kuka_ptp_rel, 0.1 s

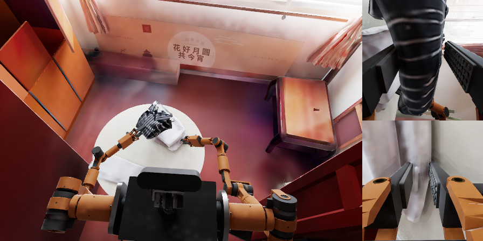R joints 127 -98 -84 -36 34 57 11, 567 -26 24, 31 61 -73, -35 -65 -68, 19. L joints -89 -84 90 -76 -106 45 17, 583 248 154, 73 -68 -7, 5 -5 100, 49. Camera -105 -31 1421, 52 2 -85, 6 -100 1

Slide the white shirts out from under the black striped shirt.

R: PTP_REL {A1 0.04, A2 0.00, A3 0.01, A4 0.00, A5 0.01, A6 0.06, A7 0.04}
R: GRIP(7.7)
L: GRIP(6.0)
